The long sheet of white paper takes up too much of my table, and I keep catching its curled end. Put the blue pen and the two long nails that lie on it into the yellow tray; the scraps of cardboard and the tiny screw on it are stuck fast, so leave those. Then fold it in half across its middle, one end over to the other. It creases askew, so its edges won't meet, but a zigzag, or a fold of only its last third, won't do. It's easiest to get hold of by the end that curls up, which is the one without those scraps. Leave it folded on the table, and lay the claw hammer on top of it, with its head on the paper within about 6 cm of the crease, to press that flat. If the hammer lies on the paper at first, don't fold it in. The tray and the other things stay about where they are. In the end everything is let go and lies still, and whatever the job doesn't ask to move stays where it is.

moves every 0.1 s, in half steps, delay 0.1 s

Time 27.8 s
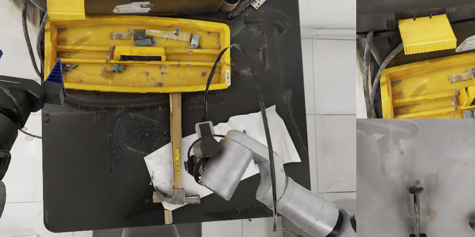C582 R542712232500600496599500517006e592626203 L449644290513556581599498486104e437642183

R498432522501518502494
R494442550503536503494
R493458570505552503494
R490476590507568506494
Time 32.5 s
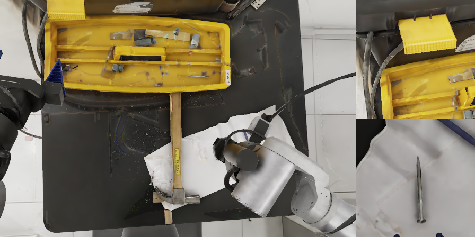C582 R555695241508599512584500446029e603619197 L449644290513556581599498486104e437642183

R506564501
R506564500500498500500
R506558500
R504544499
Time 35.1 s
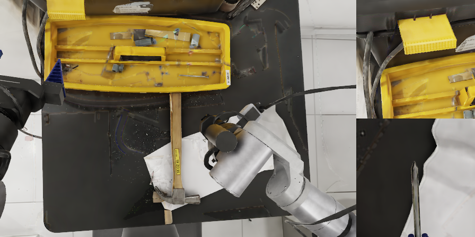C582 R543698257507597522563512423008e590626203 L449644290513556581599498486104e437642183

R411488605519562513492
R416490603520558511492
R417492599520556511492
R438508583516546508492
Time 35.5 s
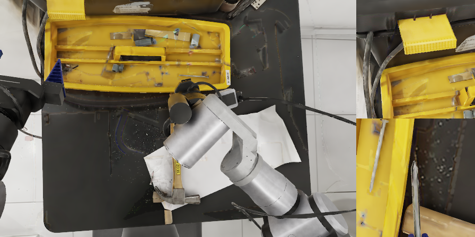C582 R525696279511594533521530407008e569630212 L449644290513556581599498486104e437642183

R456524569511534507492
R485548552505522503492
R500558541502510500492e476478531
R513554524e493478527
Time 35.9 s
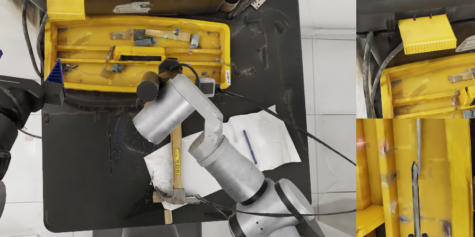C582 R516702292513592537499537407008e555628217 L449644290513556581599498486104e437642183

R514536518
R510526511500500498514
R504518507500500500511
R503508503500500500508
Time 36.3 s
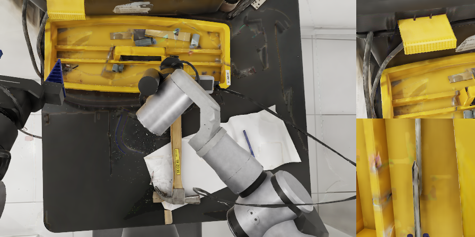C582 R518709296515592537499538407013e553626221 L449644290513556581599498486104e437642183

R503506495e506494508
R503506495e506494508
R505504497
R505504497
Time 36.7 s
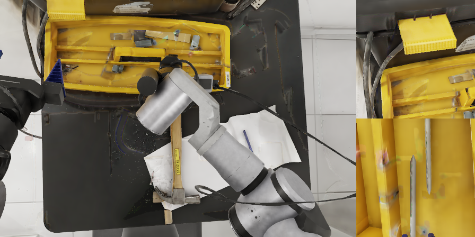C582 R518709296514592538499538408017e553625222 L449644290513556581599498486104e437642183

R505504497
R505504497
R505504497
R502504499
R502502499
hold
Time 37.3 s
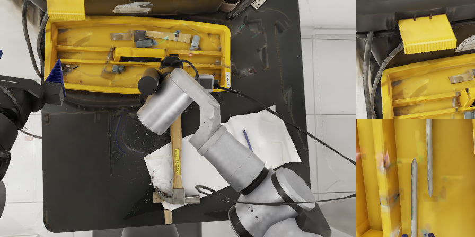C582 R518709296514592537499538408017e554625222 L449644290513556581599498486104e437642183

hold
hold
R499486496 L500504494494498500460
R498472493 L499506487487498501460
R494446490500496500500 L498510477475496502470e458486545
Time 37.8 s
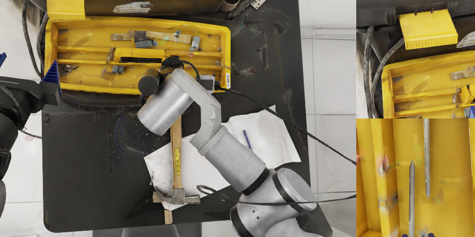C582 R519708295515592536499537407017e555625222 L448645289512559579599497487081e436641185

R494426484500492500500 L496514466466494504490e445478562
R513432474498476500512e570492501 L497520456455496507500
R530448462497460497512e590490496 L497526446445494507500
R560472449494442490507 L498526444443492506500e293336609
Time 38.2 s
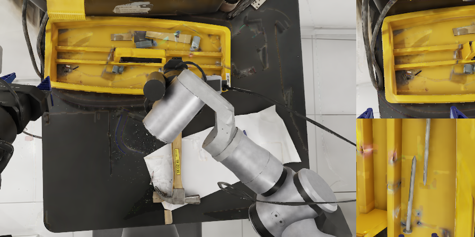C582 R521697289512593535511534407025e566624221 L449649281509579561600495492061e426634198

R567488439490428491500 L482542425431490513500e331322604
R581494434488424489500 L481550413424488516500e414350594
R581494432488420489500 L489544423433490514500e479402573
R584494430488420489500e595460458 L516552421438496507500
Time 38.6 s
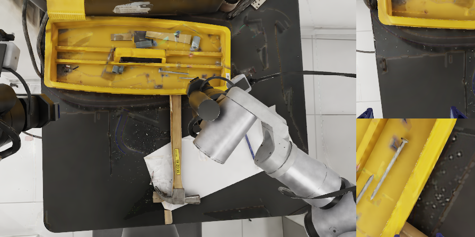C582 R537695275502595530560523423029e588619216 L449657266502598519600498499061e402609216

R586494431488422489500e585456458 L529560417439498503500
R584496430486422490500 L553566412448500501500e545506536
R587496433488422489500 L568566418460498502500e551520527
R588496431488422489500 L590562428483500502500
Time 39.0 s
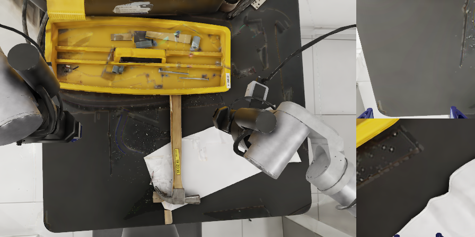C582 R556695260495598519595510470029e606608208 L457669248500598480600500501061e409607224

R584496430486422488500 L602556441502500500500
R572498442490434489500 L613550444511502497500
R560498451492446492500e525470473 L617546445513502497500e559524513
R539498467493462494500e516484479 L621536446516502496500e565514519
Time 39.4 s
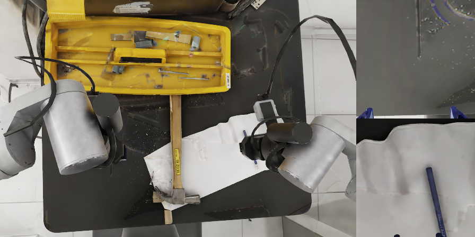C582 R573694246497600508598502522029e615597203 L479681236501598481600500502061e421615225

R525498482497478497500 L619530452518502494500
R509496496500488500500 L622524450515500491500
L621520452515500491500
R495498505 L602516462513500491500e575504507
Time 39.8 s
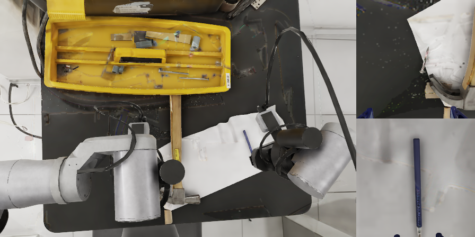C582 R578694241498600504593500536029e618595200 L504687227506600493600495503061e436619227

R495498505 L585514466510500492500e564494510
R497498505 L554512481509500498500
R497498505 L539508485505500497500
R499498504 L516504496
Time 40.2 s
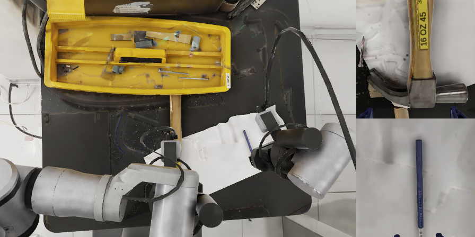C582 R577694241498600504593501536029e618595200 L520689221510599499599490503061e448620227

L505502497e506490508
Le504490509
hold
hold
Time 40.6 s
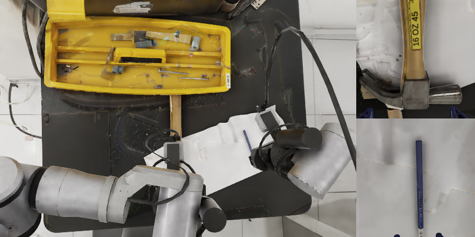C582 R577694242498600504593501536029e617595200 L522689220511599500599489503061e449619228

hold
R500512500 L502514500
R500524500 L504526501
R500548498 L506552500
R501564496 L509572498
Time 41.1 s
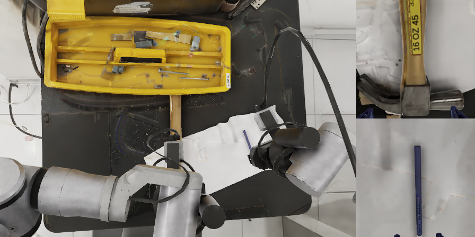C582 R577697243498600505593500537029e617597201 L522693221511599500599489503061e450620227

R501564494 L507574498
R501558494 L507568498
R503546495 L504550499
R501534494 L502538499
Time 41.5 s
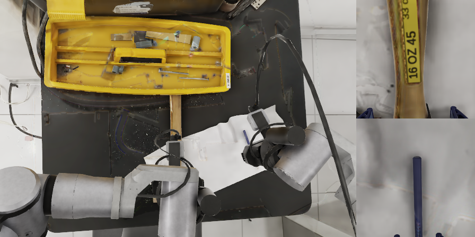C582 R577709243497600505593500537029e613603201 L524707221511599500599489503061e452624223

R501524496 L504524499e512498501
R499518496 L502518499e509496504
R501510494500502500471 L500508502501502502460
R501506494500502500471 L500502500500502502460
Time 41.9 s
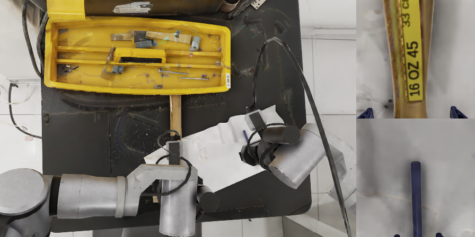C582 R577713243498600505593500536022e612606201 L524712221511599500599489503054e454624223

R499502496498500500484 L502498499500502500460
R499502498498500500495 L500500500500500500467
R500502498500500500495 L500500500500500500467
R499502496500500500495 L500500500500500500467
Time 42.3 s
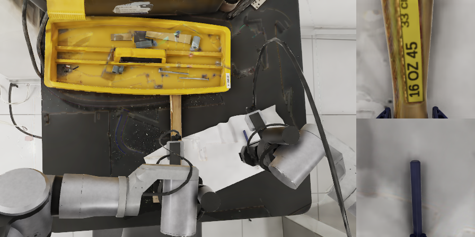C582 R577713243498600505593500536006e612606201 L524712220510599500599490503034e455624223

R499502496
hold
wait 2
R500488498 L501490496498500500490
R500474498 L500480492494500499490
